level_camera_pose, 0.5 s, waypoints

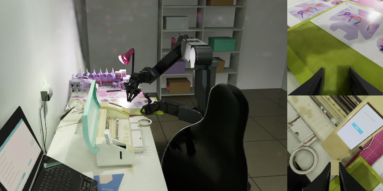R -96 667 1731, -31 84 -44, -82 0 57, 14. L 1 789 1842, -65 50 58, 67 2 74, 45. Camera 805, 0 34 94, 100 0 0
R476667683469584456418500557014 L500697710435550558567502574045

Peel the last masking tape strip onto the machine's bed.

R476669665470585456416499555010 L501700709436553556567502575045
